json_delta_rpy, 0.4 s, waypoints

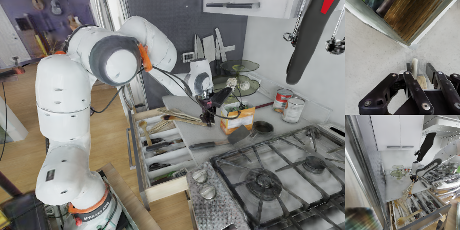R 625 -31 23, 10 -14 -98, -98 -20 -7, 32. Camera 44 -478 590, 49 66 -57, 75 -65 -10

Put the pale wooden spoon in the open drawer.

{"arm": {"position": {"x": 6.9, "y": 1.9, "z": -4.0}, "rotation": {"roll": 0.0, "pitch": -1.9, "yaw": -1.1}, "grip": 0.00}}
